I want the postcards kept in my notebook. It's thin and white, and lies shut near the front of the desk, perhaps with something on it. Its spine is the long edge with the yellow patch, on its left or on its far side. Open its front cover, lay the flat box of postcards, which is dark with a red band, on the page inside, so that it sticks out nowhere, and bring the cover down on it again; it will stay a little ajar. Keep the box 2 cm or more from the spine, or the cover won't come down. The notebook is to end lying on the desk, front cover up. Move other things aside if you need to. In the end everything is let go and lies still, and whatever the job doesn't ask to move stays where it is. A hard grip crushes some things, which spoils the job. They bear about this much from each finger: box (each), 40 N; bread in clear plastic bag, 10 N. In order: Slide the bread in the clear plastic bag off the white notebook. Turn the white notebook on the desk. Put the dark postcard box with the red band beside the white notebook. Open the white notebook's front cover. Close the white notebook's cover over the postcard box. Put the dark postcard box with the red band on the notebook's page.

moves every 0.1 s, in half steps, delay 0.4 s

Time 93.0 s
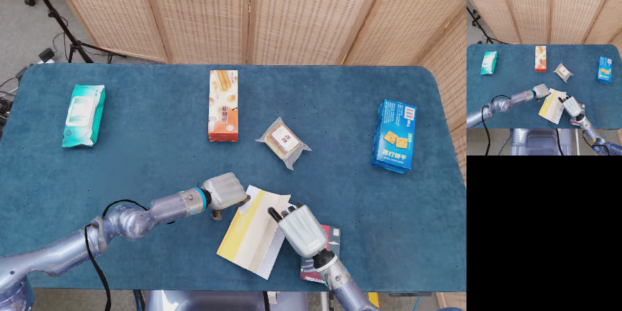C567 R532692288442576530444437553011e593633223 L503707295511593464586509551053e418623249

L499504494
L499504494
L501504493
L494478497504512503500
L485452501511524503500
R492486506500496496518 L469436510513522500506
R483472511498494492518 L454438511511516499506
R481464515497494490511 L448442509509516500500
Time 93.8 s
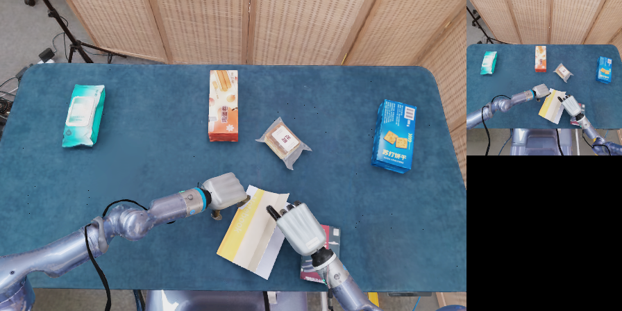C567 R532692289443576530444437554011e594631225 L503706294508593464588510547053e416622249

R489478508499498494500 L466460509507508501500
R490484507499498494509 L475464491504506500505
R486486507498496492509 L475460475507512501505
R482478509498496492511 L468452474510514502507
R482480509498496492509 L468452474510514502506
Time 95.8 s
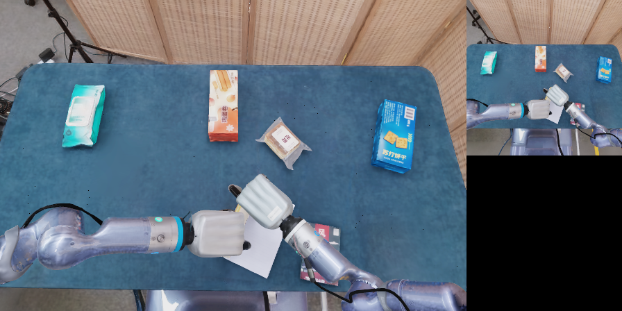C567 R513677298467593517420462546037e593605243 L499667271493600499599507492066e398603245

R507454496500498500511 L500510500499498498488
R530450489500500500523 L481496515499498485494
R551460477500500500520 L460492523498500471500
R541482483499502498512 L468498512491494478500
R543504482500498496512 L478500505491494482500
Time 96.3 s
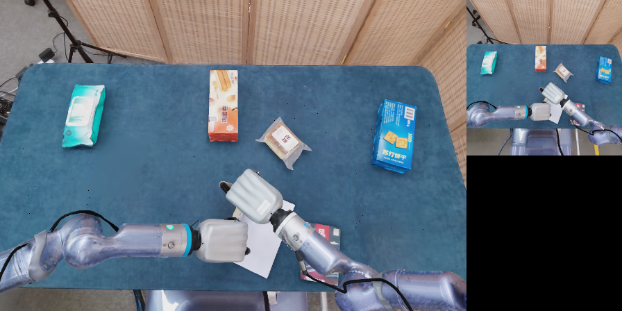C567 R510671299470594516417466544044e592599245 L500679271492600501599508488035e400613242

R552518470498492496510 L473500514496500480500
R570526465498490492507 L465502519492498477500
R543514479501494493500 L480500509494496485500
R542514480501494493511 L481502508497498486500
R553516472500492496510 L473506514499500480500
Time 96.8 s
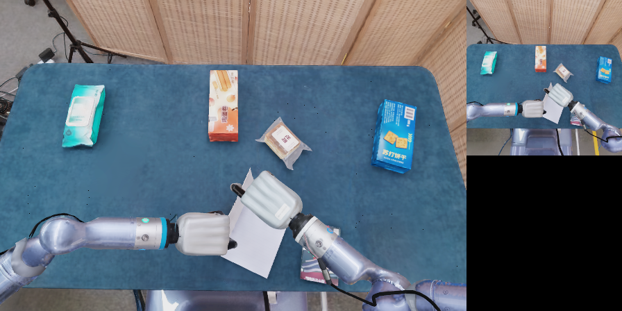C567 R520668293470594514416467543067e598591240 L492678275511599500599490487035e397624232

R571524467498490492507 L466508518494498476500
R542514478499494494500 L482504509494498485500
R542512480502494495510 L484506508495498487500
R552516470498492496510 L476508515499500480500
R570524465498490492507 L468514517495498478500
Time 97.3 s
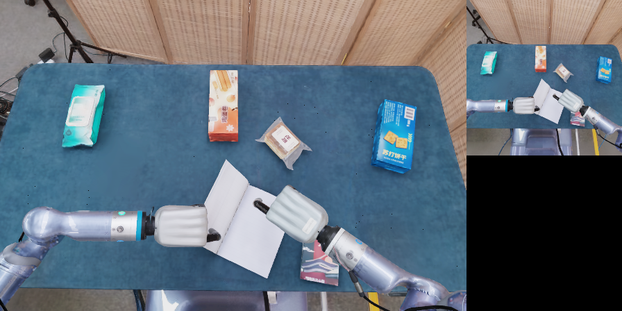C567 R533672286473596510411472537075e603588235 L485680279527596498596473488034e400631227

R541514479499494494500 L486506507497500486500
R540514477500494496510
R551516468500492496510 L502496504
R568524462498490492507 L500498504
R540514477498494496500 L500498504
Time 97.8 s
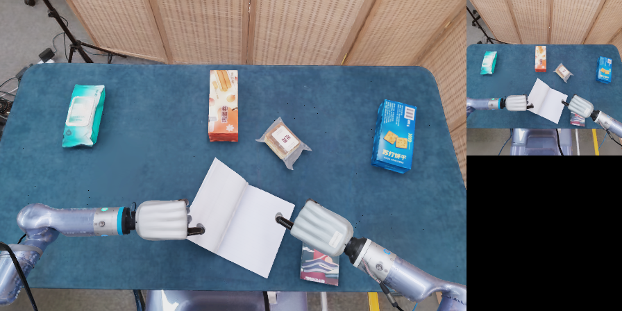C567 R545676280477597508408476531082e605586231 L479682281539592495591460490034e404634229

R541516479498494496510
R549522469497492495510
R558528465498490492506
R534518475498494496500
R523522483499496498505
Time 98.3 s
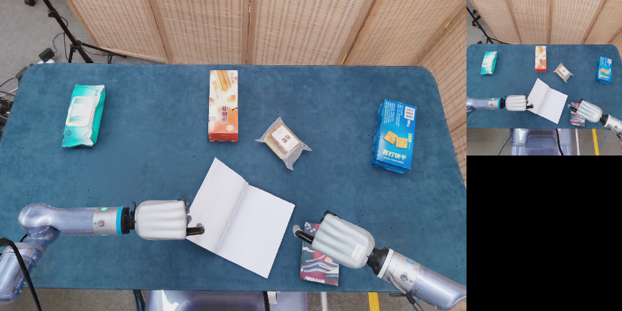C567 R555679274480598506406479525093e607588229 L480682281540591496591460489034e405634230

R518528486497496499505
R518532486
R513524491499498498500
R511520490
R509516491499498498500
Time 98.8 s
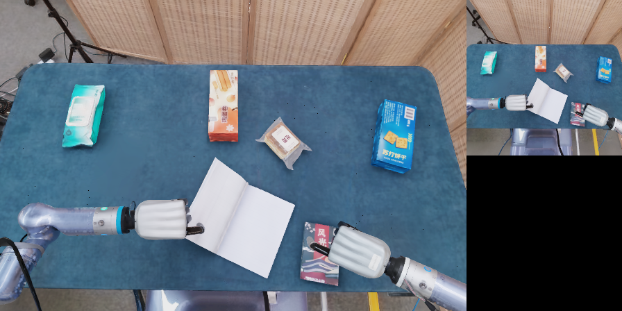C567 R565686269484599504403483520097e608592227 L480682281540592496591460489034e405634230

R509514491
R508512494
R508512494497498499500
R508512494
R506510494
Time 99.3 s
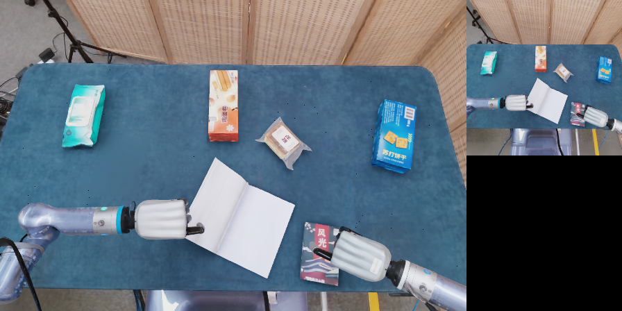C567 R567690267485599504403484518097e608597227 L480682281540592496591460489034e405634230

R503506494
R502504495
R503502496
R503502496
R503502496
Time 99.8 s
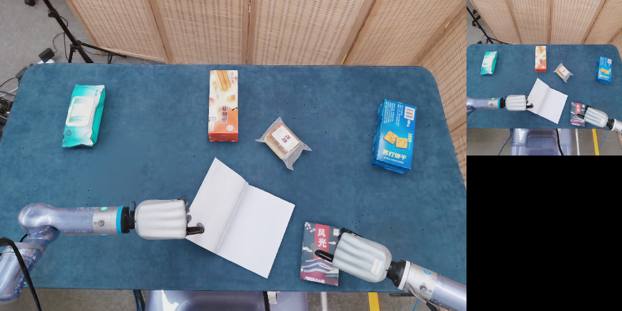C567 R568692267485599503403485517097e608599227 L480682281540592496591460489034e405634230

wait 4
R489528501
R478554505
R477550503
R487538505
R494534506
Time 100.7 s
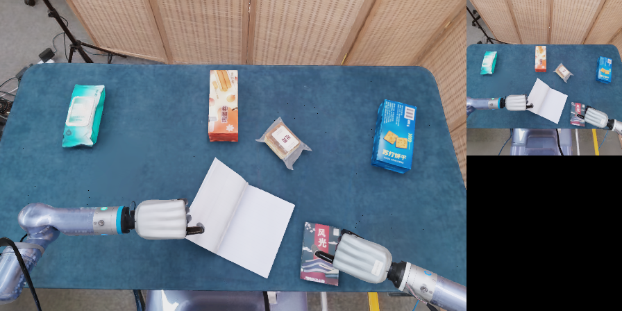C567 R568694266485599502403485517097e607601227 L480682281540592496591460489034e405634230

R496526502
R498514501
R493506504502500499500
R485502506501500497500
R483504507499500489500
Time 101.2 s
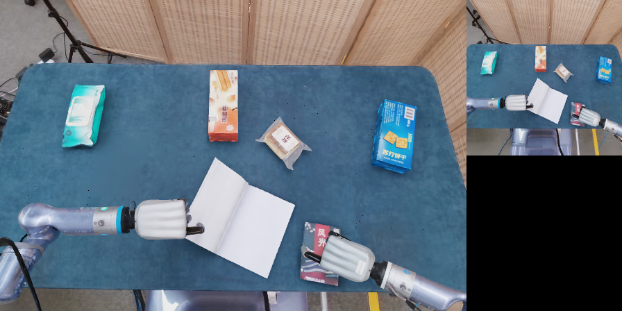C567 R565705267485599502403485517098e605610227 L480682281540592496591460489034e405634230

R487506509498500483500
R492508506497500481500
R497510504497500481500
R499506503497500486500
R500504504497500490500
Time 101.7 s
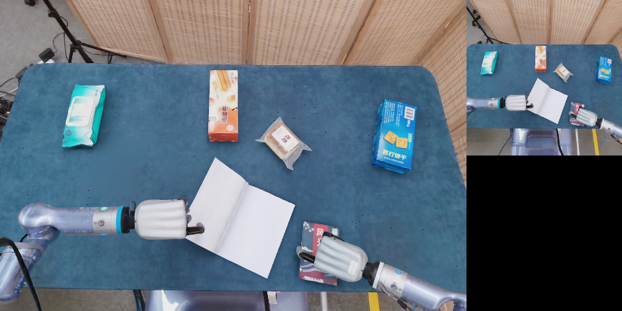C567 R562707267492600501402492517098e605608229 L480682281540592496591460489034e405634230

R500502504500500496462
R500500504501500497462
R502500504502500499472
R502502504500500500472
R502502504500500500472
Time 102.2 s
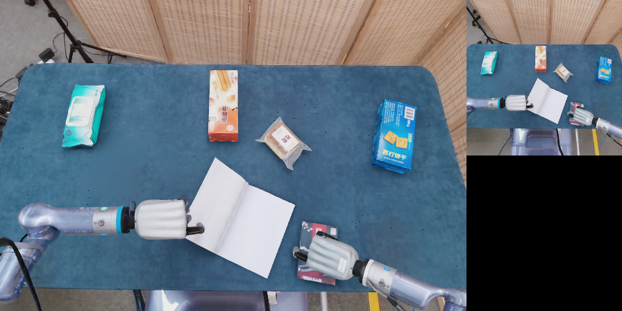C567 R561708267502600499402502517095e604602232 L480682281540592496591460489034e405634230

R501488502
R501476502
R499454503
R499440503
R500458504
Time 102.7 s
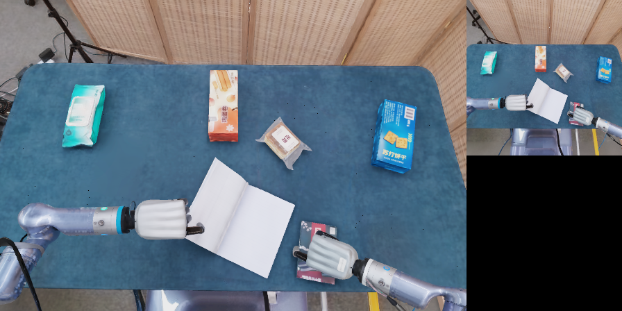C567 R562708267502600499402503517095e604601232 L480682281540592496591460489034e405634230

R499484503
hold
hold
hold
hold
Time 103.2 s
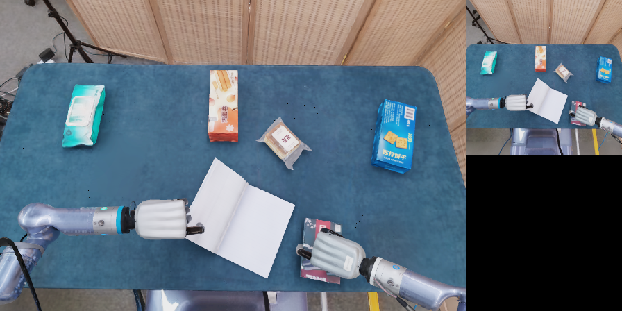C567 R562699267503600499402503518095e605593232 L480682281540592496591460489034e405634230

R470496511500506500490
R443496521501512502490
R430496526501514502490
R433500524498514501490
R430498521497514504490
R433496522499514503490
R432498520497514504490
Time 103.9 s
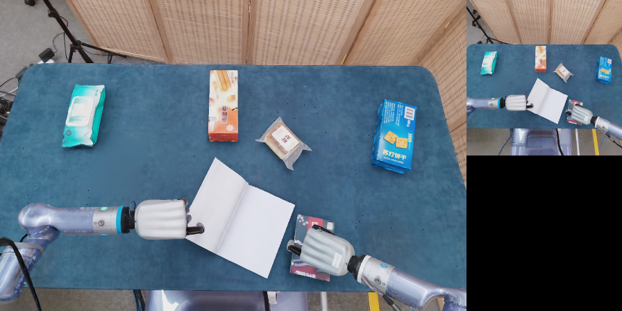C567 R553699271503600500403503523095e604593233 L480682281540592496591460489034e405634230

R430500521497516504490
R433500519497516504490
R440512516497512506490
R454520515497510504490
R464522512498506501490
